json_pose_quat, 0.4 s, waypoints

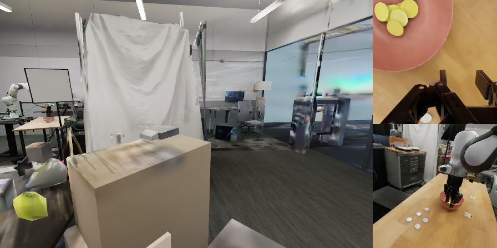R 608 36 97, -3 2 -100, -90 43 3, 40. Camera 2899 -3476 615, 7 98 -20, 100 -7 0
{"arm": {"position": [0.608, 0.036, 0.097], "rotation": [0.005, 0.533, -0.846, -0.017], "gripper": 0.040}}

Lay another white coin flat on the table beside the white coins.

{"arm": {"position": [0.478, 0.177, 0.071], "rotation": [0.036, 0.570, -0.819, -0.050], "gripper": 0.045}}
